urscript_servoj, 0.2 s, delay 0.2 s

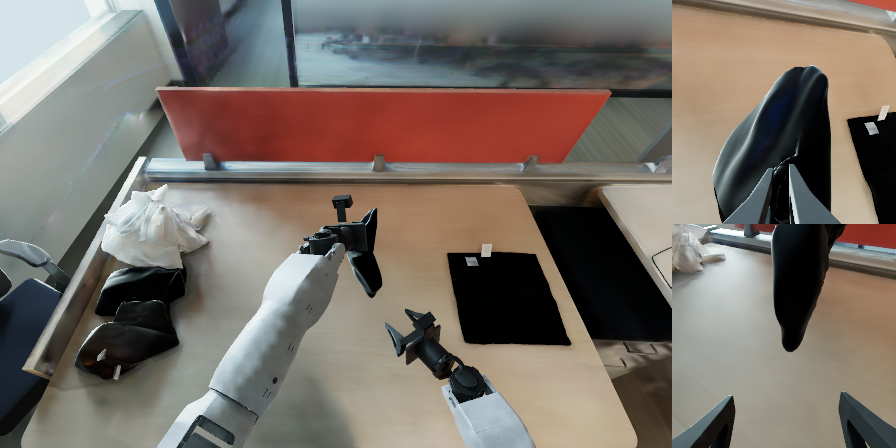R joints 17 -13 12 89 -4 5 20, 488 -105 173, 81 52 -27, 54 -84 -1, 63. L joints 17 9 -28 -79 45 35 -12, 693 -11 272, 68 -43 -59, -24 -90 37, 10. Torso joints -65. Base. Camera 157 59 974, 62 -1 -78, -1 -100 1
servoj([0.2894, -0.2211, 0.2087, 1.5517, -0.0697, 0.0857, 0.3431]) # right
rq_move(78) # right
servoj([0.2986, 0.1616, -0.4934, -1.3789, 0.7771, 0.6190, -0.2064]) # left
rq_move(227) # left
set_torso([-0.065])
set_base([0.000, 0.000, 0.0000])

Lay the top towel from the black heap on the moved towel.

servoj([0.2202, -0.2008, 0.2245, 1.5037, -0.0600, 0.0725, 0.3400]) # right
rq_move(1) # right
rq_move(255) # left
set_base([0.000, 0.000, 0.0001])
